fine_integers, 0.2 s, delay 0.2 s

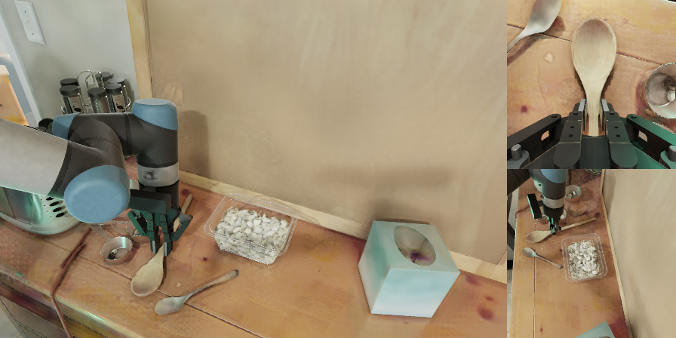R 402 -213 26, -20 -6 -98, -31 95 0, 16. Camera 77 -568 547, 74 35 -57, 45 -89 4
40197,-21283,2596,4604,-28958,428,1602

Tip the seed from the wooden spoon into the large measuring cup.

40191,-21280,3291,4595,-28969,434,3010
